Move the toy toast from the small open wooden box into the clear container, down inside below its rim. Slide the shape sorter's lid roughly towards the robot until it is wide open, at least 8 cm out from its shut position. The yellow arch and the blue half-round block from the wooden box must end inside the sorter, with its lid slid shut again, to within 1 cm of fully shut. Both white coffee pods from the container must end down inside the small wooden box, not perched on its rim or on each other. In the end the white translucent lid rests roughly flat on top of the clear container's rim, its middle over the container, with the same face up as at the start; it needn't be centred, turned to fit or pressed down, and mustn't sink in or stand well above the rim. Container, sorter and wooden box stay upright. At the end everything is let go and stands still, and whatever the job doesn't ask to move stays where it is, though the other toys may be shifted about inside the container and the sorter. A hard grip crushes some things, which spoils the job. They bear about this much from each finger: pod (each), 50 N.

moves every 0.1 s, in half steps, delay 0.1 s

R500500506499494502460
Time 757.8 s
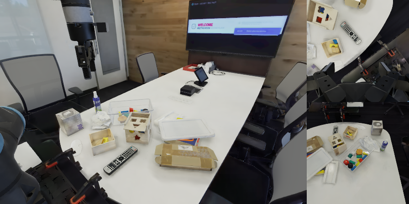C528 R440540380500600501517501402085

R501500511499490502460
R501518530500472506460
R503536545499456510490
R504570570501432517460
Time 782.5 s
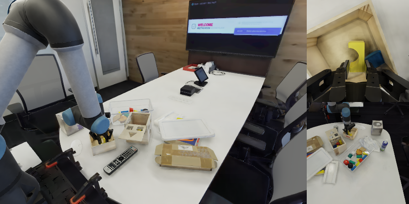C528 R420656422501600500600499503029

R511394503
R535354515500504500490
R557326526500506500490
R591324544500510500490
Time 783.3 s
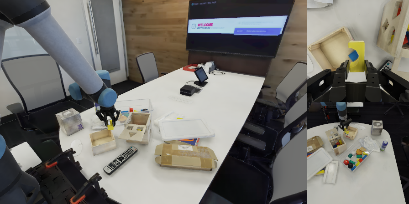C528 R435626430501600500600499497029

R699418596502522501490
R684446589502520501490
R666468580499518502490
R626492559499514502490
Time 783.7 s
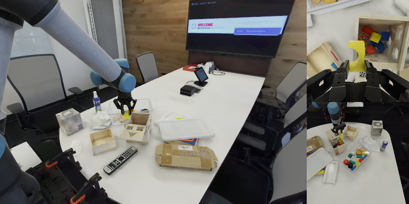C528 R458615441500600500599500489029

R590510542499510502490
R555518525500506500490
R531520514
R517516507
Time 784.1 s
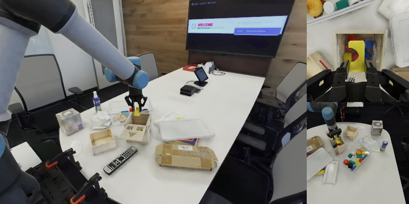C528 R470616447500600500599500484029

R509510505
R506506502
R504502501
hold
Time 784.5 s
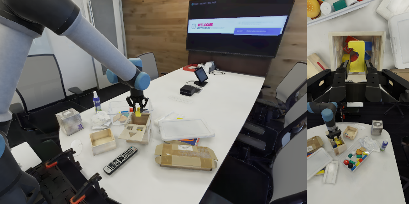C528 R471617447500600500599500484029

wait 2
R502514501
R502530501
R500558500
R500582500
R498596499
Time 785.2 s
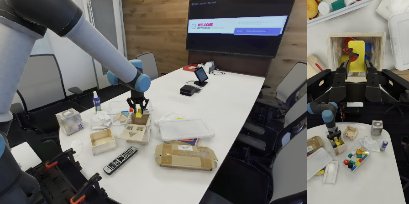C528 R472620448500600501599500484029

R497606497
R497594497
R495582496
R495564496
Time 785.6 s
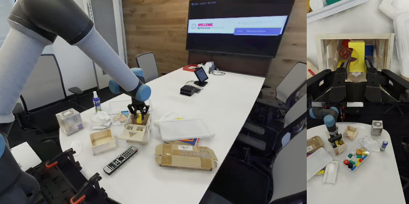C528 R472631448501600501599500484029

R495548496
R495534496
R495524496
R495516494
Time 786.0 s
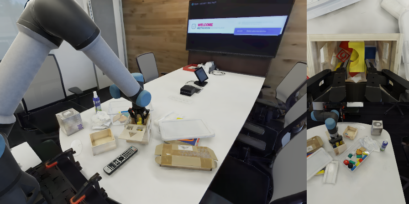C528 R473637448501600501599500484029

R495510496
R495506496
R495504496
R495504496
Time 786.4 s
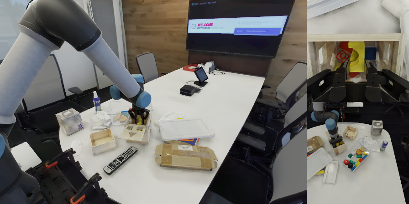C528 R472639448501600501599500484029

R495504496
R497502497
R497502497
hold
hold
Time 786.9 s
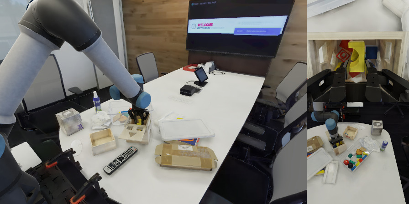C528 R472639448500600500599500484029

hold
hold
hold
R501498502500500500514
R501496502500500500509
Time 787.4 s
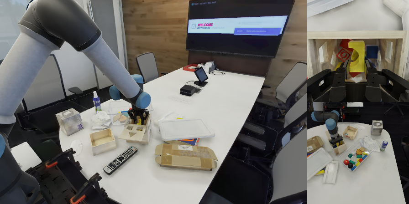C528 R472639447500600500599500484029

R501484502500502500509
R499472502500502500509
R491436495498508499507
R482406490497512497500
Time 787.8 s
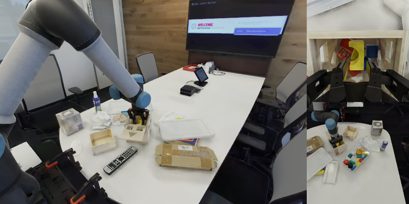C528 R472638447500600500599500483039

R455392476490528493500
R431390460483544488500
R391418438475568480500
R360444418468588474500
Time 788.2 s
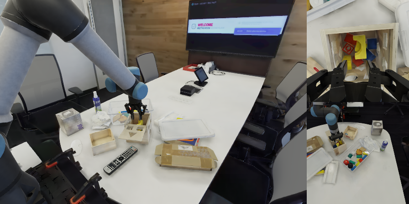C528 R467627445502600496596497473038

R335484402467602465500
R322514390465610456500
R332546386468606453500
R345570384471598451500
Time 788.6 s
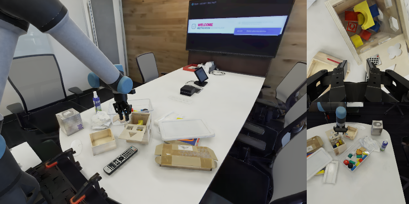C528 R449624434510597480577480440038

R384586394479578458500
R416596405485558466500
R449588428490538478500
R473576446494522486500
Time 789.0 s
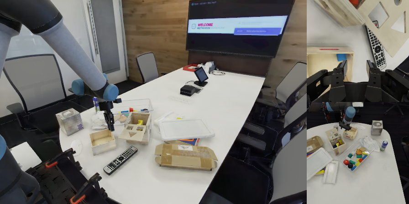C528 R434633422517592466547462421038

R488554465496512493500
R495538475497506495500
R498524485
R498514491
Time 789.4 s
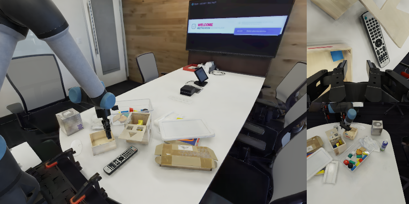C528 R432640417519591463540458418038

R499508496
R499506496
R499504498
hold
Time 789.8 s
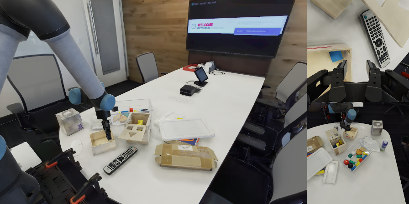C528 R432642416519591462539458418038

hold
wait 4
R500500500500500500522
R500500500500500500522
R504512495500500500522
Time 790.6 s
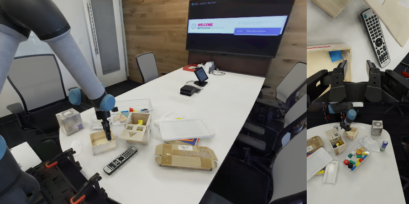C528 R431642416519591462539457418038

R507524490499500502522
R512540483501500502510
R515554477
R516560476
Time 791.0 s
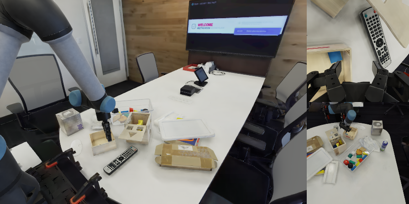C528 R432644415519591462539458418060

R516564474
R513556479
R509548484
R505534489
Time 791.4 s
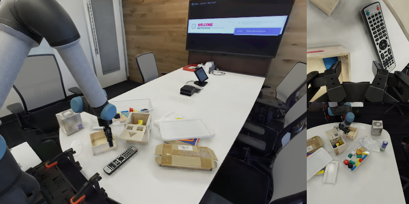C528 R434651412518591462540458418060

R504524493
R503516497
R502510499
R497504510
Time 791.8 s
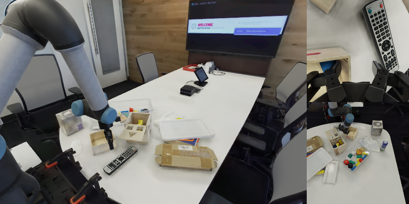C528 R434655411518591463540458418060

R492502520
R482500538
R474498553
R474498553
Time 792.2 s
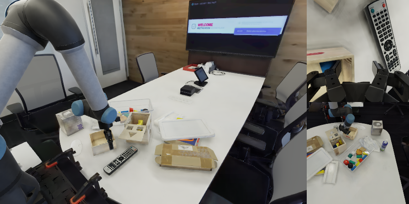C528 R433655413518591462540458418060

R477498547
R483482537
R488468526
R491440524
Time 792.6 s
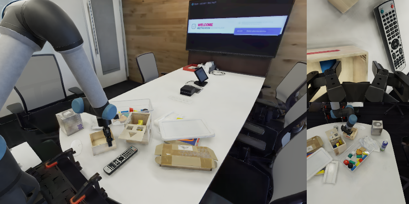C528 R430655418518591462540458418060

R492416527506498502500
R489422536519496508500
R484436545534494512500
R479460554549492519500
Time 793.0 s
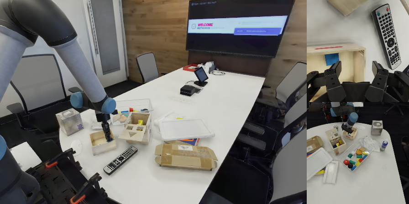C528 R429647421517592464541460418060

R475480561559492524500
R479490556554492523500
R484496547547492518500
R490496534534494512500
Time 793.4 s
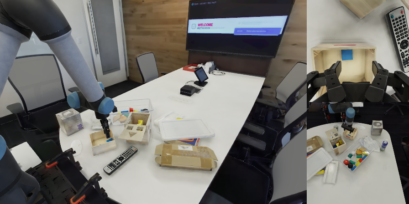C528 R426645427510598484546482413060

R493496523524496509500
R497496516515498505500
R499494510510500503500
R502494507
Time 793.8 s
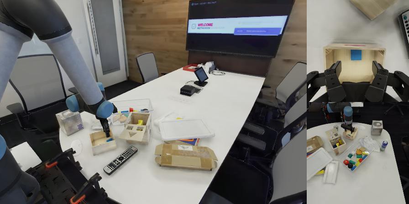C528 R424645430505600496548494413060

R503494505
R503496503
R503496503
R502496501
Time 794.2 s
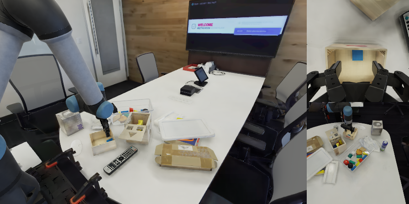C528 R424645431505600497548495412060

hold
hold
hold
hold
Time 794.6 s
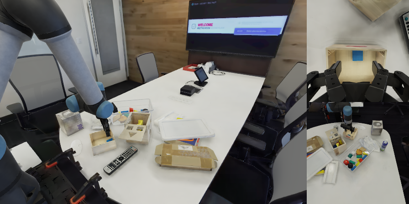C528 R425644431505600498548496412060

hold
R500502500498498499478
R500502500498498499478
R500516500498500499478
R502528501496502499490
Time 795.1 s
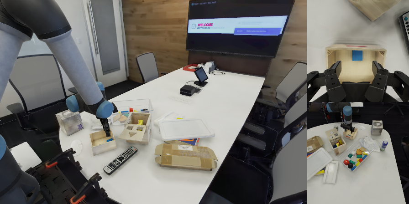C528 R425644431505600498548495412054

R504552499497502497490
R506572500495504496500
R507578498495502496500
R506576500
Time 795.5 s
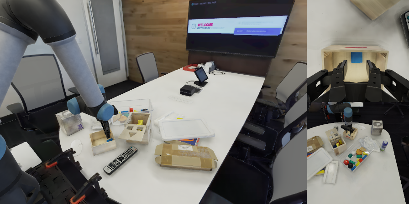C528 R425649430506600496547493412038

R504562499
R502550499
R502536501
R502526501
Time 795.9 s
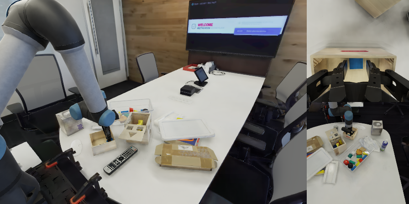C528 R425657430507600494547492412038

R501516502
R501510502
R501506502
R501504502
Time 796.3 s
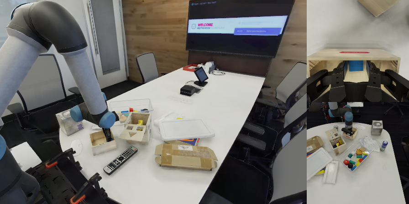C528 R425659430507600494547492412038

hold
hold
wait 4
R500498500500502500462
R500498500500502500462
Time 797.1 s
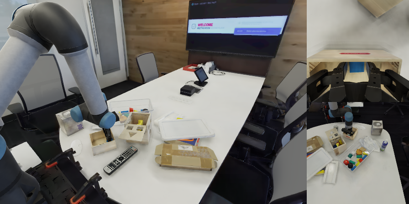C528 R426659430507600494547492412038

R500498500500500500462
hold
R496484499500500500473
R494472498500500500473
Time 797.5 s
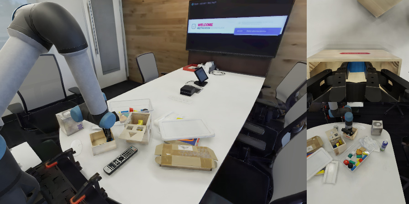C528 R426659430507600494547492412028

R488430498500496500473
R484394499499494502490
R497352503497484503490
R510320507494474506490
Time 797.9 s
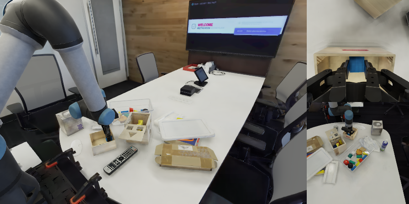C528 R425653430507600494547492412028

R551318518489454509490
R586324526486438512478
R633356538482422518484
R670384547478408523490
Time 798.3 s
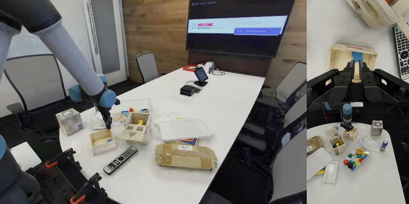C528 R430632432505600491561490422007

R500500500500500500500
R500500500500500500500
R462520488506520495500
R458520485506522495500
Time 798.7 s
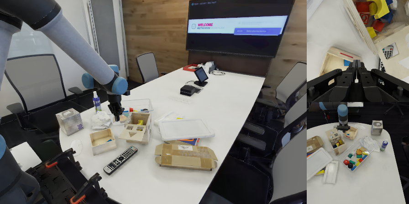C528 R440625436502599487576490436001

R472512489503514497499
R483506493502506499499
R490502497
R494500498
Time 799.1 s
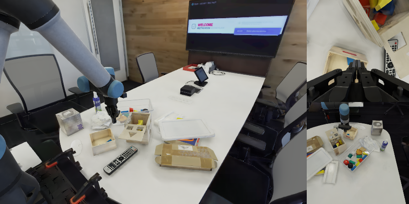C528 R437627435503599488571490431001

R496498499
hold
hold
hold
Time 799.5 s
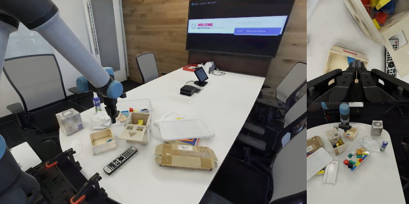C528 R436627434503599489571490431001

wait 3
R496496499498500499536
R490492497499500498536
R469506493498498491536
R450520487498498487536
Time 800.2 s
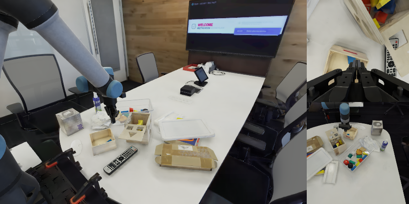C528 R435626434503599489572490431007

R423554479498496480525
R404582473497494476510
R411600471496494478500
R421608470496494480500
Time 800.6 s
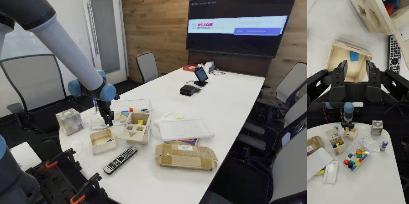C528 R427631433510599488572484432038

R447594475496496484500
R468580480497498491500
R484558485498498493500
R493542489
